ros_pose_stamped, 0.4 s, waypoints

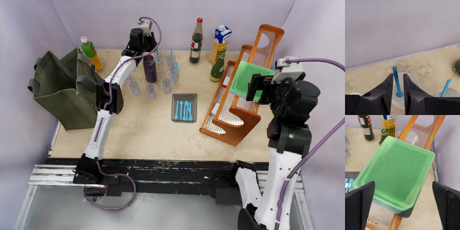R 254 -336 369, 97 -3 -24, 0 -100 9, 90. L 711 87 122, 88 -37 -30, -32 -93 21, 15. Camera -144 -34 890, 46 1 -89, 2 -100 0
right_pose: {position: {x: 0.2543, y: -0.3356, z: 0.3687}, orientation: {x: 0.786, y: 0.027, z: 0.616, w: 0.037}}
right_gripper: {position: 0.0904}
left_pose: {position: {x: 0.7109, y: 0.0874, z: 0.1215}, orientation: {x: 0.804, y: -0.073, z: 0.563, w: 0.179}}
left_gripper: {position: 0.0154}

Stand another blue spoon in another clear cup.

left_pose: {position: {x: 0.7088, y: 0.0871, z: 0.1170}, orientation: {x: 0.809, y: -0.074, z: 0.554, w: 0.179}}
left_gripper: {position: 0.0144}
